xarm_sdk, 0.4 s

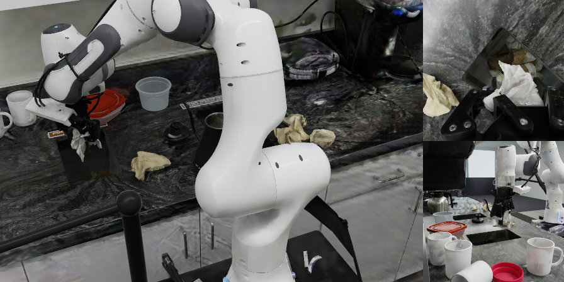R 548 266 73, 2 -2 -100, 77 64 1, 61. Camera -609 353 864, 76 -31 -58, -38 -92 0
arm.set_servo_cartesian([548.4, 265.7, 72.6, 179.6, 1.7, 129.5])
arm.set_gripper_position(593)

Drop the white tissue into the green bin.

arm.set_servo_cartesian([577.7, 272.2, 54.4, 180.0, -0.4, 130.8])
arm.set_gripper_position(201)
